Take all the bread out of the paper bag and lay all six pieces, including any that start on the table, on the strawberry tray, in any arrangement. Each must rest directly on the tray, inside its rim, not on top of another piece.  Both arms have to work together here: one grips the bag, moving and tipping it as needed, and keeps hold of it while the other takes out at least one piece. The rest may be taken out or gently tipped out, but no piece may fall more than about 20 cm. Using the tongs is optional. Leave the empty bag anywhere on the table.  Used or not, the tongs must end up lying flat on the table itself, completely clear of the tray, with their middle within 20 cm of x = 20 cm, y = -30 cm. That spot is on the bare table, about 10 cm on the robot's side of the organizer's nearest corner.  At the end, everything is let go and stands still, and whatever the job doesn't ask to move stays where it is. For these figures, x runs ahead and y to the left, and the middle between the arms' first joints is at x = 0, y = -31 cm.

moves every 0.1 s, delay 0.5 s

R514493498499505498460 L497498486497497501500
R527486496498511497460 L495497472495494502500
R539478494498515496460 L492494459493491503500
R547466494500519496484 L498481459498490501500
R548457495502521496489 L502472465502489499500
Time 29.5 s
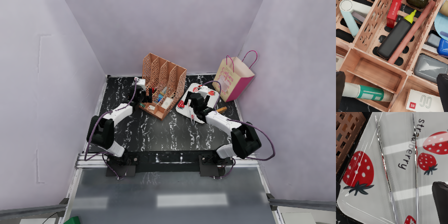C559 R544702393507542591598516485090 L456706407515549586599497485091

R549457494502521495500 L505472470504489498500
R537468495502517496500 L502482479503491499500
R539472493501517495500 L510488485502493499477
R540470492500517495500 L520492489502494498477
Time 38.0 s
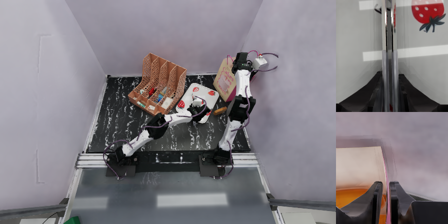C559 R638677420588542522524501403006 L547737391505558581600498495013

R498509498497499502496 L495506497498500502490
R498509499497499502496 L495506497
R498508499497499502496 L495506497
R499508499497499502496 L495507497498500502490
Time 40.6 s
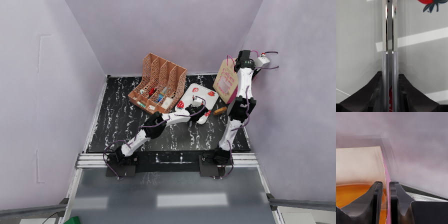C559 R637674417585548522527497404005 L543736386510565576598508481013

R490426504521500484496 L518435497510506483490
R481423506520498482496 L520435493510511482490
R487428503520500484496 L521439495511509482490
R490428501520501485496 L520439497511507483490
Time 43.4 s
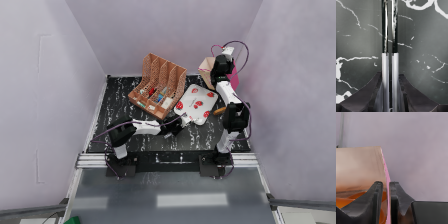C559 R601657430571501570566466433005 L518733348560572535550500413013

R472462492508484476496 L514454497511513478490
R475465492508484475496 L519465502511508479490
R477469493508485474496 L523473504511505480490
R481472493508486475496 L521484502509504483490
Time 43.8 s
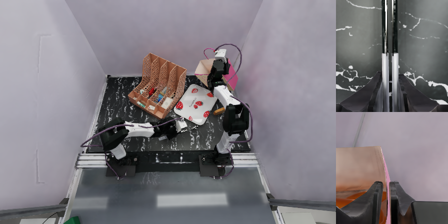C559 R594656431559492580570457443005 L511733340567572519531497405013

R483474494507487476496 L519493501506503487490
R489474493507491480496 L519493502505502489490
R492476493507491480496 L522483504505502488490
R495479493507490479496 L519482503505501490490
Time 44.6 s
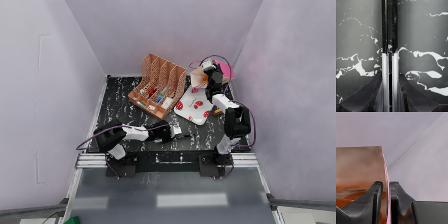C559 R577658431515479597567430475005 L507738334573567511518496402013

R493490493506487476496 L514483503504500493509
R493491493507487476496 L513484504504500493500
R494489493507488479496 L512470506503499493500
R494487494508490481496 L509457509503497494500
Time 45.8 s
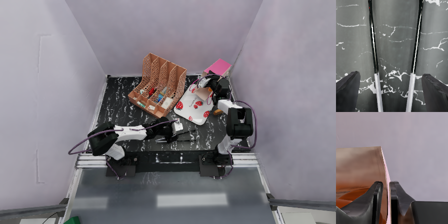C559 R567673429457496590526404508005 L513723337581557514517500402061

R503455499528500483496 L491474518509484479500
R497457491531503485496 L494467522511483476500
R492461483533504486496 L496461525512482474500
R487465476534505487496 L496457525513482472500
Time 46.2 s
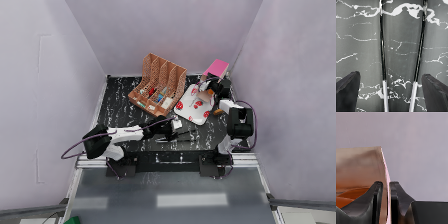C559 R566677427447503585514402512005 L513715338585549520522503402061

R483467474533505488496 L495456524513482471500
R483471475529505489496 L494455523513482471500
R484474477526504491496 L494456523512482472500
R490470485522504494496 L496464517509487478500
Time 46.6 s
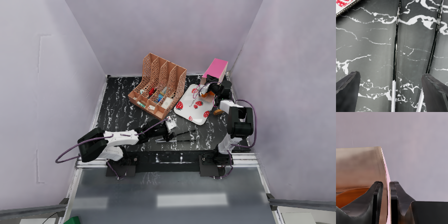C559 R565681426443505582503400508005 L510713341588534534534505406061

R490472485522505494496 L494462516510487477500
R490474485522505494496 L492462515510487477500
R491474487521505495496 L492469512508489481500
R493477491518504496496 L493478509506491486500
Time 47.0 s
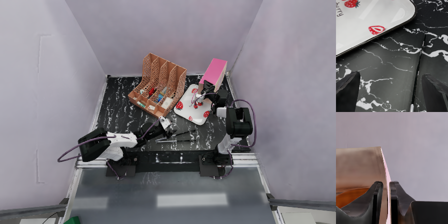C559 R560686418442500581492400494005 L508705347586510550549506413061

R496480495515504498496 L494483506504493489500
R496482496513504498496 L496491505502495492500
R496484497512504499496 L497498504501496495500
R497486498510504499496 L498499504501496497500
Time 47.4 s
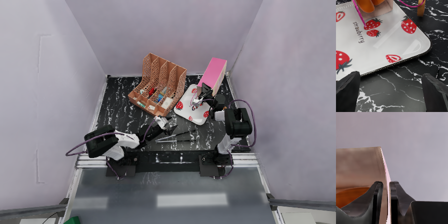C559 R556687412441496581486402484005 L508698351580491559559504420061

R497488499509504499496 L498500503501496497500
R497490499508503499496 L499500502500497498500
R497492500507503499496 L498501503500497498500
R497491501507503500496 L498500503500497499500
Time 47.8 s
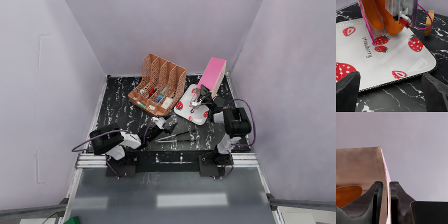C559 R554688409441493580483404479005 L507695353576481562564501423061

R498491502506503500496 L498500502
R498491502505504500496 L498500502
R499490503505504500496
R499490503505504501496 L499501502
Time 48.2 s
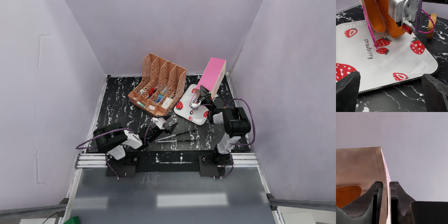C559 R553688408441492580481405476005 L508695353574479564565500424061

R499490503505504501496
R500490503505503501496
R501490502504502501496
R501490502504501501496
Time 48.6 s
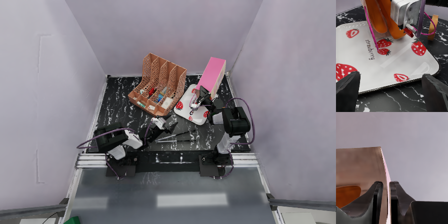C559 R553688408440491580481405475005 L507695353573478565566499425061

R501491502503501501496
R501491501503501501496
R501491501503501500496
R501491501
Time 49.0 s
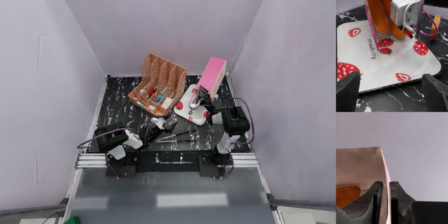C559 R552688408442490581480405475005 L507695354572479565567499426061

R501491501
R501491501
R501492501
R501492501
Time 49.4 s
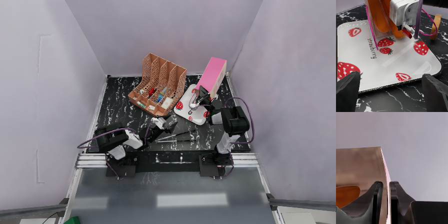C559 R552688408443490581480405474005 L507695354572479566567499426061

R500492500
R500492500
R500493499
R500493499503499500496
R500493499503499500496
R500493499
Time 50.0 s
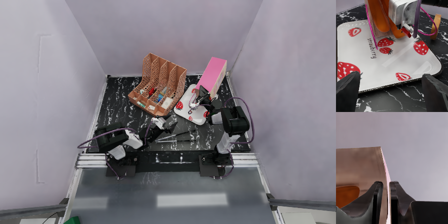C559 R553688409443490582480405475005 L507695354572479566567499426061

R499493498
R499493498
R499493498
R499494499
R499494499
R500494499
R500495499
R500497499
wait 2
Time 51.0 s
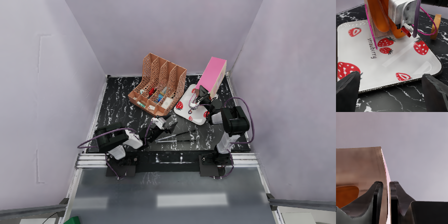C559 R552688409443490581481405475005 L507695354572479566567499426061

hold
hold
hold
R502498503 L504511507497497502500
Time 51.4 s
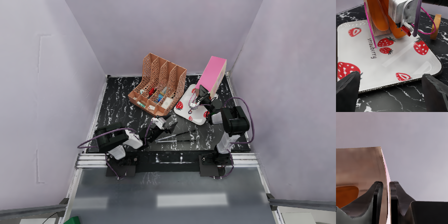C559 R552687409442488581481406473005 L507695354572479566567499426061

R504497507 L509524515493495505500
R506495509 L513532521490493508500
R506498508 L514535525488491509500
R504504505 L513540527486490510500
R501509503496500500496 L511546527484489512500
R504511508491500503496 L511553527483489514500
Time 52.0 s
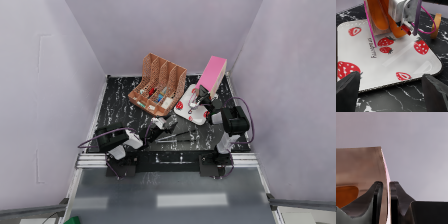C559 R552686409442488581481406472005 L507697354572480566568500426061

R507511514486500506496 L509554528482488514500
R509511518482499508496 L508553528483488514500
R513511520478500510496 L508552530483488513500
R515511519476500512496 L509549533484487511500
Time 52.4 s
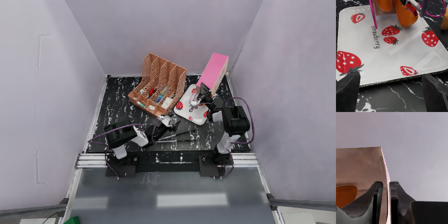C559 R553683410442485580481407469005 L513704360569489572572498431061

R513512516478500510496 L506541528486489509500
R515512516476502512496 L501541521489491507500
R516510517474503514496 L496543514491494507500
R516497517476505514496 L493550511491495509500
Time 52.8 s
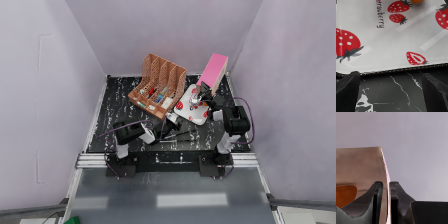C559 R555683414443488581485404476005 L519716367563504577577498437061

R516484516480506514496 L493553510491496510500
R512485510485505510496 L494539508493496508500
R512480507488506510496 L499524511495497505500
R513479506488507509496 L502517513495497505500
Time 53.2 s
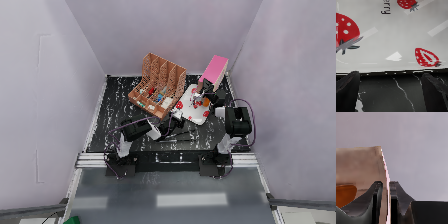C559 R560683419445496583495401491005 L523725373557514581582497443061

R513483506488507508496 L501518513495497506500
R513474505492507507496 L502516513496497505500
R512468503496506506496 L502514512496498505500
R512465504497506506496 L503512513496498504500
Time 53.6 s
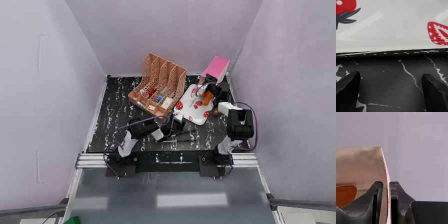C559 R563675424447500585506400504005 L523737375555521581583500444061

R511472503497505505496 L501512512496498504500
R509484501497504504496 L498512509496498504500
R507497499496503503496 L495513506496498504500
R506506499495503503496 L496498501497501505500
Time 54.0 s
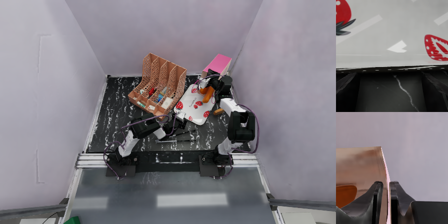C559 R565666426450501587512401508005 L527737377555520581583499445061

R506507500495503502496 L497483496498505505500
R506505500496503502496 L498470492499508505500
R505505499496503501496 L497467491499508504500
R505503499497502501496 L507464497502512501500
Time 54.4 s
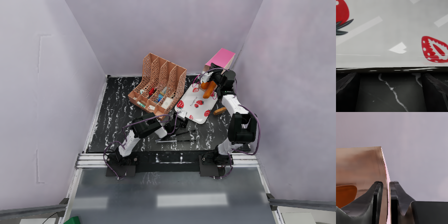C559 R566656427452497588515401505005 L529737379554520582583499445061

R504501499 L517473501504516501500
R502498499 L515488503503514504500
R500497499 L523484509504515502500
R499497499 L529480512505516500500
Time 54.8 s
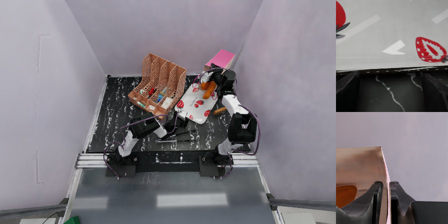C559 R566657427453499588516402507005 L530733378557520579581499441061

R498497500 L527484512505515500500
R498498500 L527488515504514500500
R498499500 L526490517504512501500
R498499500 L523490516503510500500
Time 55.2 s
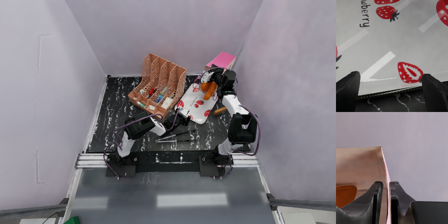C559 R568658427455501589517402510005 L534723378567514573573500432061

L526487516504512500500
L526488514504514501500
L526491514504514501500
L521494514503511502500
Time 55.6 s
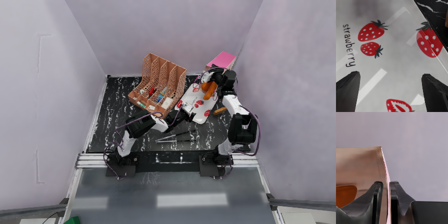C559 R568658427455501589517402510005 L543715381576506565565502424061

L516498513501508502500
L512500512500506503500
L509501511500504503500
L506502511499503503500
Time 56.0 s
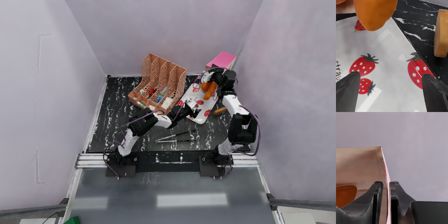C559 R568658427455501589517402510005 L553707386584496555555504417061

L504504512499502503500
L504505512499502503500
L503505512498501503500
L503505512498501503500
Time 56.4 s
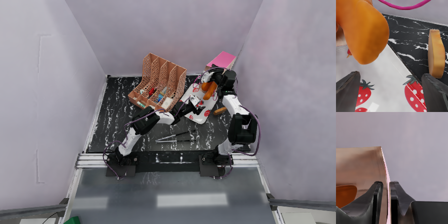C559 R568658427455501589517402510005 L559703388587490548549507413061

L502505511498501504500
L500506510498501504500
L498509509497500505500
L497511509497500505500
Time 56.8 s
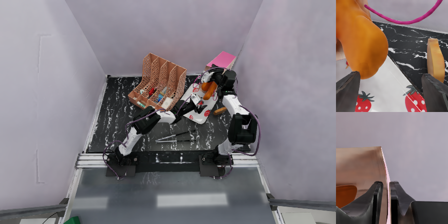C559 R568658427455501589517402510005 L562701389589487545546508412061

L497511509496499505500
L497511509496499505500
L497510508497499504500
L498509505497500503500
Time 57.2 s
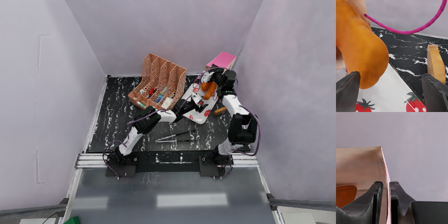C559 R568658427455501589517402510005 L563699390589485543545509411061

L500507501
L501504499
L502499498
L501497499
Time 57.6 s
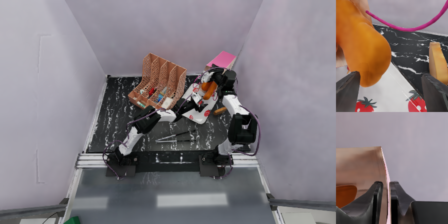C559 R568657427455500589517402509005 L563700391589487543545509411061

L501496499
L501497499
L501497499
L501497499
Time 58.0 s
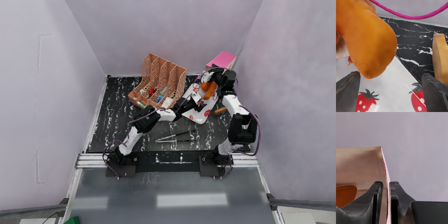C559 R568657427455500589517402509005 L562703393589491544545508411061

L500497499
L500498499
L500498499
L500498499
L504498506505493501500
L508498514510487503500
L514502519512484505500
L517510521512483507500
L516516520507487507500
L512518521503490507500
L507516521501493507500
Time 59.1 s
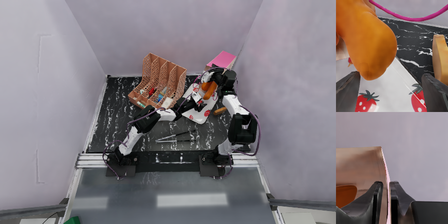C559 R568657427455500589517402509005 L563702394589490545546509412061

L503512515500495506500
L502508513500496504500
L502508512500497503500
L502508513500497502500
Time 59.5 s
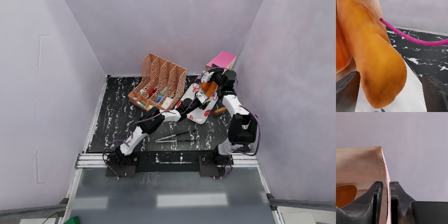C559 R568657427455500589517402509005 L568701398584486553555519418061

L502509513500497503500
L501509513500497503500
L501509514500497503500
L500510513499497503500
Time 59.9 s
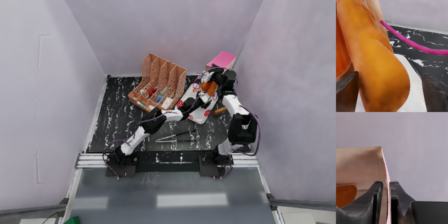C559 R568657427455500589517402509005 L572702402582486555557521420061

L499511510499497503500
L497511507499498504500
L497511506499498504492
L497511506499498504492
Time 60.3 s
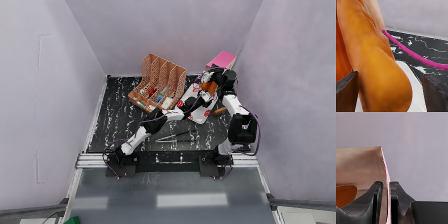C559 R568657427455500589517402509005 L574701404582484555557522421061

L497510506499498504484
L498510504499498503484
L499510502499499503484
L500510500498500503484
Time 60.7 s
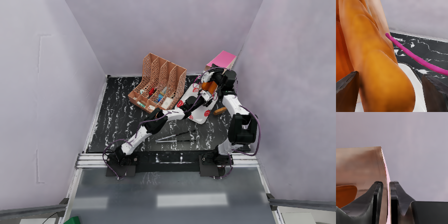C559 R568657427455500589517402509005 L575701405581484556558522421061

L500510499498500502484
L501510499498501502484
L501509499498501502484
L501509499498501502484
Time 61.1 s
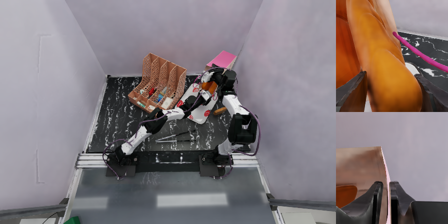C559 R568657427455500589517402509005 L574701407580484557560523423043

L501508499498501502492
L501508499498501502492
L501507499499501501492
L501506499
